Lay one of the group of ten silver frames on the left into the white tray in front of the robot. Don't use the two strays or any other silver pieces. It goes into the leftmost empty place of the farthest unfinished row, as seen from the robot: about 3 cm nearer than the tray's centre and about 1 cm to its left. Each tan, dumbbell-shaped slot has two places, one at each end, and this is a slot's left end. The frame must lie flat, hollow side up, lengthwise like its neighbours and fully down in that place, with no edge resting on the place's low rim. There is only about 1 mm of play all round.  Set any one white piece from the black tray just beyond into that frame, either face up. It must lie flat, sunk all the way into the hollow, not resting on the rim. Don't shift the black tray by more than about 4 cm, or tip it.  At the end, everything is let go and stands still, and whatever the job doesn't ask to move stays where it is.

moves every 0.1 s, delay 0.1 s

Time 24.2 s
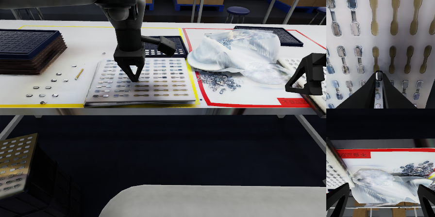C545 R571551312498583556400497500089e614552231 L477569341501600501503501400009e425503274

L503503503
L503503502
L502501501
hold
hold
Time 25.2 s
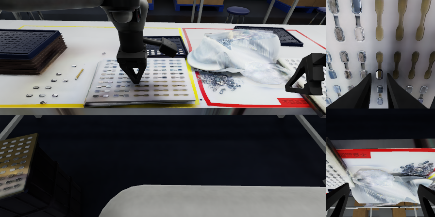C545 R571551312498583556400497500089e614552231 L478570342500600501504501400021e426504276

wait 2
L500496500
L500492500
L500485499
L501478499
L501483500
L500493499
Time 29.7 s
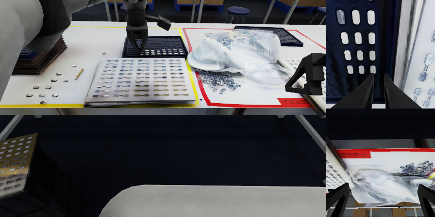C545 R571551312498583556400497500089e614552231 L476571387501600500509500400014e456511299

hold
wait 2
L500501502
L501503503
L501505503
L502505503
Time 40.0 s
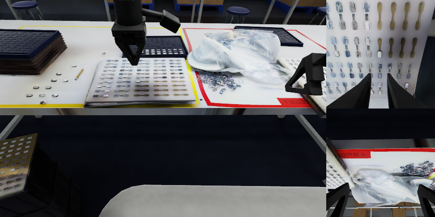C545 R571551312498583556400497500089e614552231 L478555342500600501504501400021e435489267

hold
hold
hold
hold
hold
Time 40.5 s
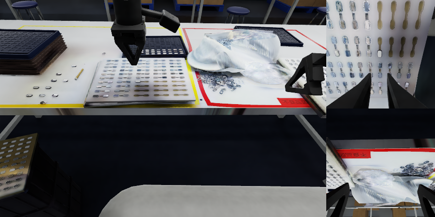C545 R571551312498583556400497500089e614552231 L478555342500600501504501400021e435489267

hold
hold
hold
hold
hold
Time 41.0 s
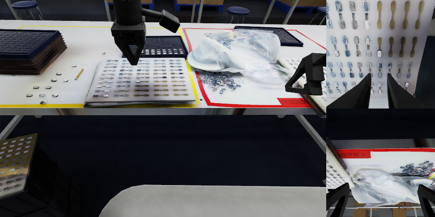C545 R571551312498583556400497500089e614552231 L478555342500600501504501400021e435489267

hold
hold
hold
hold
hold
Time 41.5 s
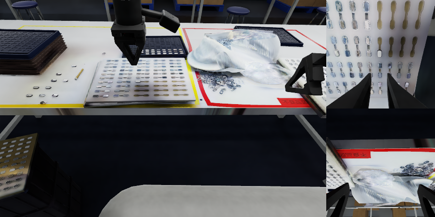C545 R571551312498583556400497500089e614552231 L478555342500600501504501400021e435489267

done
